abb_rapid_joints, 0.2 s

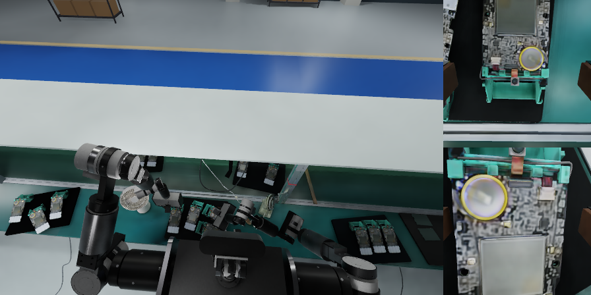R joints -58 104 27 -105 10 97 4, 338 76 60, 39 43 -81, 88 -42 21, 74. L joints 134 -102 -85 -121 -39 -21 33, 324 321 126, -2 -2 -100, 1 100 -2, 74. Camera -65 22 1195, 63 4 -78, 7 -100 1
T_ROB_R: MoveAbsJ [-58.1,103.9,27.4,-104.9,10.5,97.1,4.0], vmax, fine, tool0;
T_ROB_R: g_MoveTo 74.0;
T_ROB_L: MoveAbsJ [133.6,-102.0,-85.3,-121.4,-39.3,-21.0,33.2], vmax, fine, tool0;
T_ROB_L: g_MoveTo 74.0;

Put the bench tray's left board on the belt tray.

T_ROB_R: MoveAbsJ [-58.6,103.9,26.9,-102.3,10.1,94.6,3.8], vmax, fine, tool0;
